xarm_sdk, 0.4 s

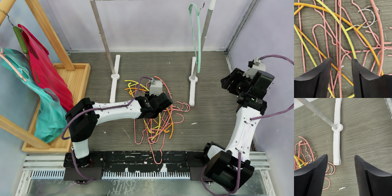R 298 -385 260, 89 0 -45, -16 -93 -33, 49. L 269 -45 109, 76 -8 -65, -11 -99 0, 36. Camera -169 -21 941, 49 1 -87, 0 -100 -1
right.set_servo_cartesian([297.9, -384.5, 260.4, -144.1, -56.0, -41.0])
right.set_gripper_position(480)
left.set_servo_cartesian([268.7, -44.5, 109.4, -179.8, -49.5, -6.4])
left.set_gripper_position(355)

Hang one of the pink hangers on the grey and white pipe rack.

right.set_servo_cartesian([291.7, -377.8, 257.8, -143.7, -54.6, -40.6])
right.set_gripper_position(490)
left.set_servo_cartesian([269.1, -37.0, 96.2, -172.4, -49.5, -11.4])
left.set_gripper_position(350)
